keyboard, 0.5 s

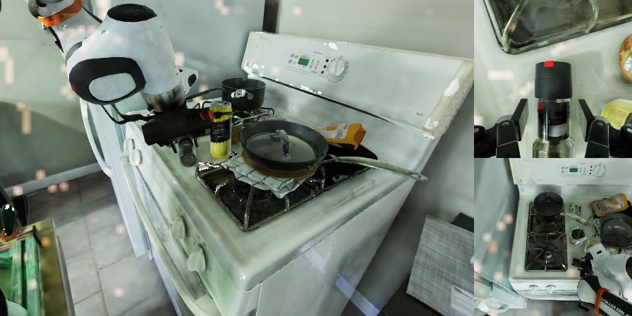R -129 315 559, 10 91 41, 94 -21 25, 56. Camera 341, 2 53 85, 100 -4 0

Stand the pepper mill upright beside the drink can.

> r2 w3 k12 e3 l3 x1
